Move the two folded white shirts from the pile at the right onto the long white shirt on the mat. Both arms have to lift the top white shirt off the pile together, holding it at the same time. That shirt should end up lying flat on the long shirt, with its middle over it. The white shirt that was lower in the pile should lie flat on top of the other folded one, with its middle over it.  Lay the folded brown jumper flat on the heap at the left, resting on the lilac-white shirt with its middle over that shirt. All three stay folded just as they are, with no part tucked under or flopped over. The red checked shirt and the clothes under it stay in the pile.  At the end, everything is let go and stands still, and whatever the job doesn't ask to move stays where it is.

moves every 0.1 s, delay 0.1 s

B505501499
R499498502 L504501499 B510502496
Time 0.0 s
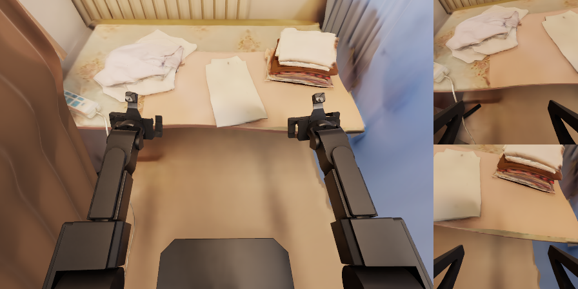C559 R574629353507554584598483503099e582605236 L438625352490550586599516502099e434605234

R499497502 L504501499 B515503495
R499498502 L504501499 B518504494
R499498502 L504501499 B520505494
R499498501 L504501499 B520505493
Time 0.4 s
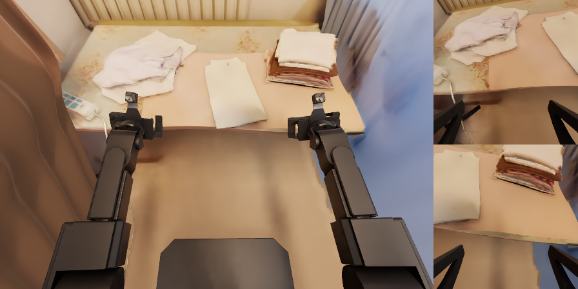C559 R569630353509554584598483500099e575606236 L433627356492550586599516500099e426607237

L503501499 B520505493
L501501499 B520505493
B520505493
B520505493
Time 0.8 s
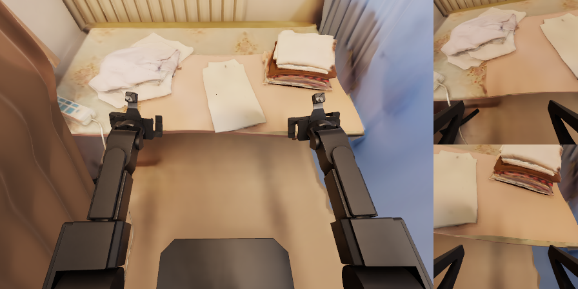C558 R569623355508554584598483502099e577599238 L433619355491550586599516502099e428599237

B520505493
B520504493
B520504493
B520504493
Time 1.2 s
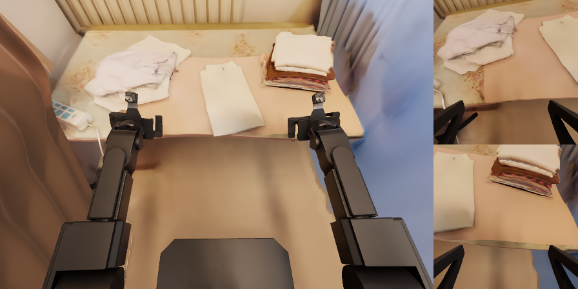C559 R572629351508554584598483502099e580605234 L436626351491550586599516502099e431606233

B520505493
B520505493
B520505493
B520505493
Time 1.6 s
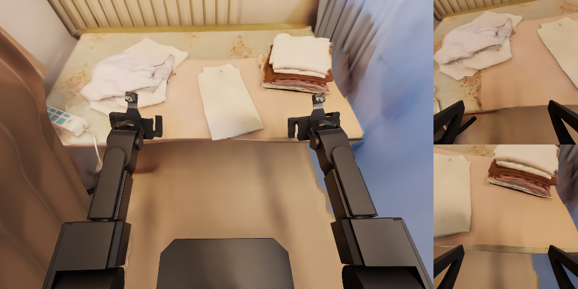C560 R575629353508554584598483502099e582605236 L439625353491550586599516502099e434605235

B520505493
B520505493
B520505493
B520505493
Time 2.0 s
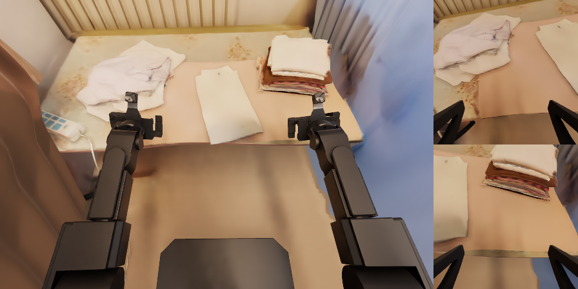C559 R571632354508554584598483502099e579608237 L435628354491550586599516502099e430608235

B520505493
B520505494
B520505493
B520505493
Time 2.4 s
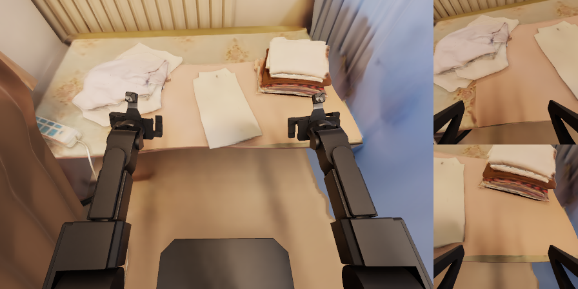C559 R569632354507554584598483503099e578608237 L433628353490550586599516503099e429608234

B520505493
B520505493
B520505493
B520505493
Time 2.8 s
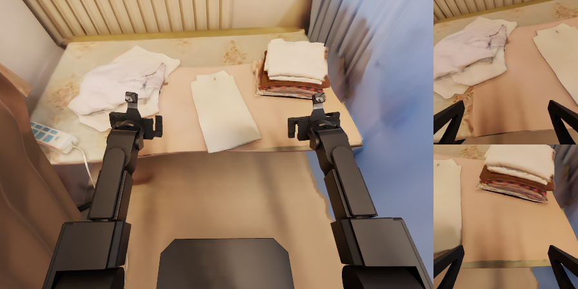C559 R575629352508554584598483502099e582605235 L439625352491550586599516501099e433605234

B520505493
B520505493
B520505493
B520505493
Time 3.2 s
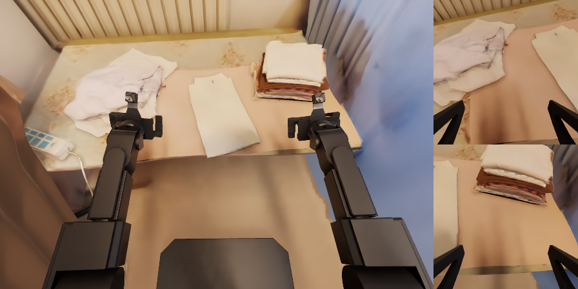C559 R568628354508554584598483502099e575604237 L432625354491550586599516502099e427605236

B520505493
B520505494
B520505493
B520505493
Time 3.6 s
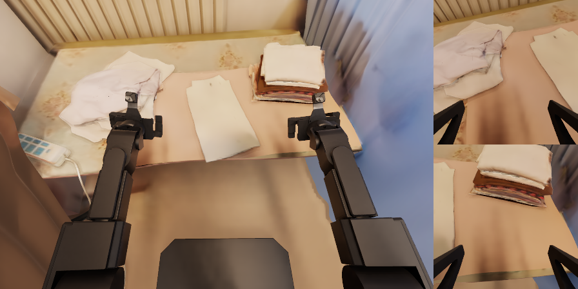C560 R574630353508554584598483501099e581606236 L438627354491550586599516501099e432607236

B520504493
B520504493
B520505493
B520505493
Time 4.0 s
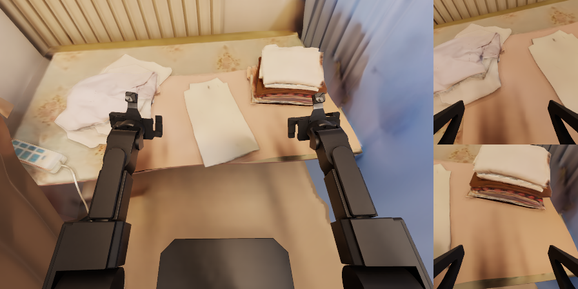C560 R574631353507554584598483502099e582607236 L438628353490550586599516502099e434608234

B520505493
B520505493
B520505493
B520505493
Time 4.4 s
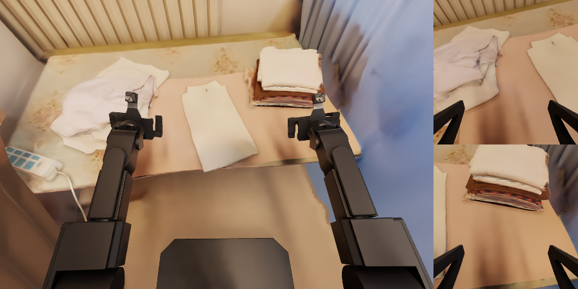C559 R573629352508554584598483502099e581605234 L437625352491550586599516501099e432605234

B520505494
B520505494
B520505493
B520505493
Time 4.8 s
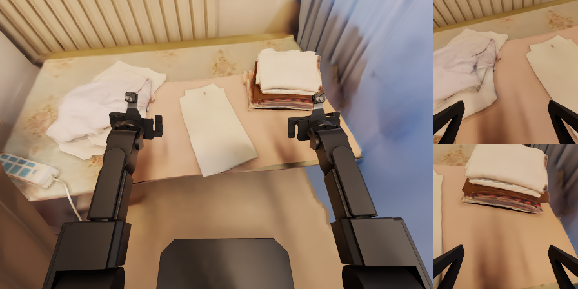C560 R573631352508554584598483502099e580607235 L437627353491550586599516501099e432608234

B520505493
B520505493
B520505493
B520505493
